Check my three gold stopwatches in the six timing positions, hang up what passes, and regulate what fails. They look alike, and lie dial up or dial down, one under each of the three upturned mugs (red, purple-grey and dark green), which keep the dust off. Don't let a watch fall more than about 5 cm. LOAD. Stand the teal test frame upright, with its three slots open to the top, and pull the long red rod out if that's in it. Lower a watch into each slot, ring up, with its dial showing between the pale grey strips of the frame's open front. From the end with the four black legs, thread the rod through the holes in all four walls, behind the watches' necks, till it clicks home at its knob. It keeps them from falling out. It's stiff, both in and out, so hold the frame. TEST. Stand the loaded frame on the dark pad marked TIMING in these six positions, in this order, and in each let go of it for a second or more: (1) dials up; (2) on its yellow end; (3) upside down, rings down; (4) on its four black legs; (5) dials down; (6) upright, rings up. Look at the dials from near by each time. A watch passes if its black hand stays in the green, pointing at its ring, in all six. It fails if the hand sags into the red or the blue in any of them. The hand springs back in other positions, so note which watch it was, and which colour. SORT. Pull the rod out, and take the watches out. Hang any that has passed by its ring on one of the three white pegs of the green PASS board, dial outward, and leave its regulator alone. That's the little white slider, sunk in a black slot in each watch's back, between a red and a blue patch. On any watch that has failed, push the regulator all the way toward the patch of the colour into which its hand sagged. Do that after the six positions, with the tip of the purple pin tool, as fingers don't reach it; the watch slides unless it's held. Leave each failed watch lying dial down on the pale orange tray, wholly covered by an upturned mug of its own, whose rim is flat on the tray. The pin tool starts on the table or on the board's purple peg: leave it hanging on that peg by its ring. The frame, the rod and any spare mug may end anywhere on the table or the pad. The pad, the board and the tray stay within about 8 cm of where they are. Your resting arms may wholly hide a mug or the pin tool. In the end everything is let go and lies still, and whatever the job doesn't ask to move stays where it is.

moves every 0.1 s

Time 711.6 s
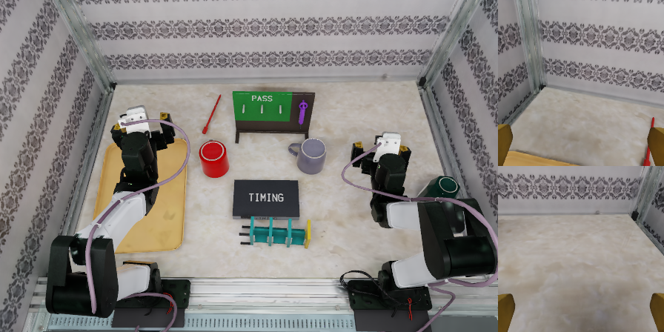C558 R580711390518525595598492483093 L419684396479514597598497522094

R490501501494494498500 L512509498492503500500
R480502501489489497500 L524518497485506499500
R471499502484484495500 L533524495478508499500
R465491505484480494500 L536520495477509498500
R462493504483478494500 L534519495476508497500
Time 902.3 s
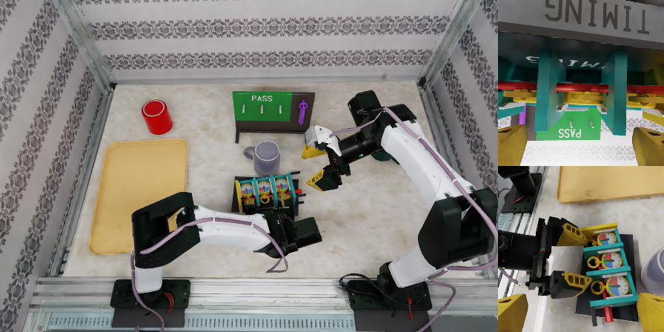C558 R524686356418557490495511599075 L501720354490549587401502487072

L502508505
L501507504
L500504503
hold
hold
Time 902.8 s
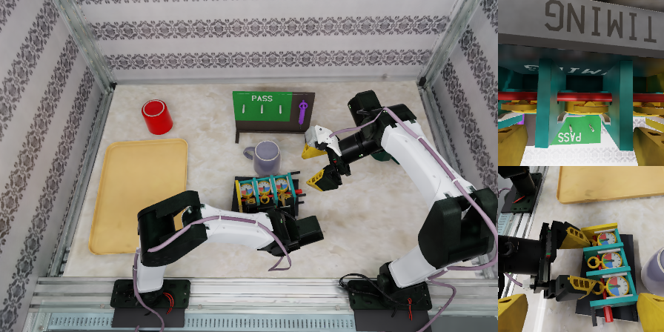C558 R524686356418557490495511599075 L502722356488549586401501486072

hold
hold
L500501500500500500469
L500500500500500500469
L500500499500500500484
L500500499500500500484
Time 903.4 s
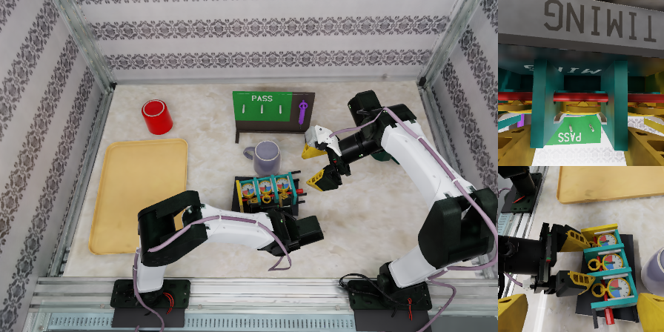C558 R524686356418557490495511599075 L501722356488549586401500486058

L500500500500500499484
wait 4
R509502501499507497500
R518505502498514495500
R525507503498519493500 L500485500500502498490
R528507502499521492500 L500471501500503496490
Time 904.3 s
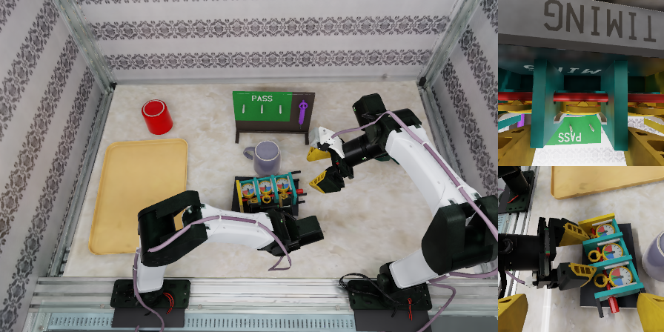C558 R527687355420560496506515599075 L502721356488549586401500486058

R523505504501518493500 L499466501500504495490
R524507505500519492500 L503455506496502489490
R528510506500521491500 L506449511493499483490
R532511506499524490500 L509448514490498479490
R534510506500525490500 L511447514489498476490
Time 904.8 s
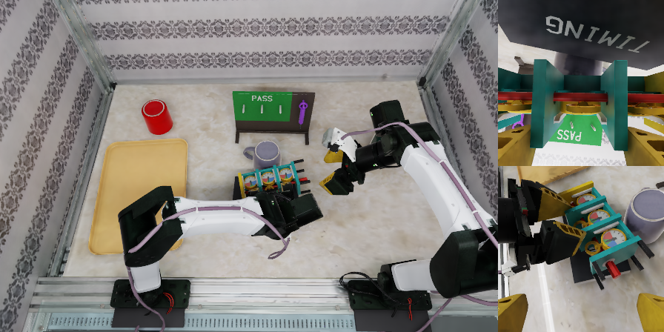C558 R536689356427567512530516594075 L503711360495559580402513484058

R533509507500525490500 L509451509489500475490
R534511507500526490500 L508455507488500474490
R535511508500526489500 L508460505488501472490
R536511508500526489500 L509460504489501470490
R536510509500527489500 L510460503490501467490
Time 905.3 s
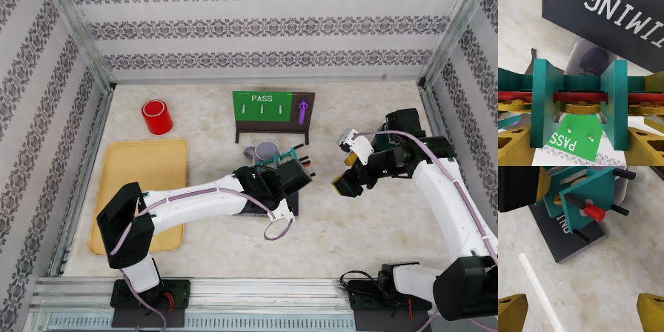C558 R546692357441576528556514581075 L503703364509572569408533478058

R536511508500527489500 L513459503491502465490
R537511507501527489500 L514460503492503464490
R538510508501527489500 L516462504494504462490
R530507508502521491500 L515466502495505462490
R520505507503514494500 L517466502495506461490
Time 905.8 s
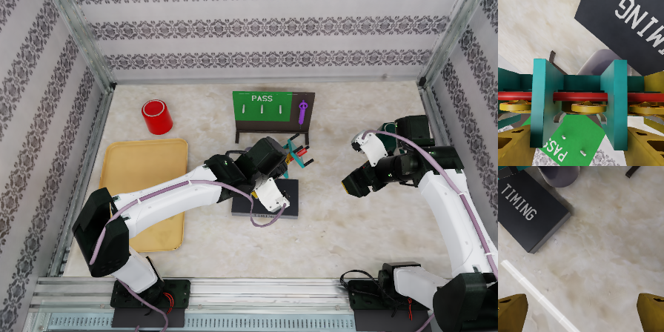C558 R555694357457582538576510564075 L502699366528575559420553471058

R513503506504509496500 L518464502497508460490
R511502505504506497500 L520460502499509458490
R509501505505505497500 L520458501502511457490
R509500505505504497500 L521456500504513456490
R507500505504503498500 L520455500507515456490
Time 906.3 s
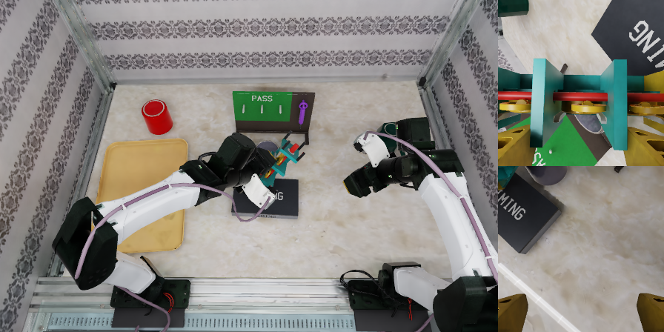C558 R558695358462583541580507560075 L499702367554568550440573466058

R505499504503502498500 L520453499509517456490
R502500503 L519452498511519457490
L518450496514520458490
L516449494516521460490
L514451492518522462490
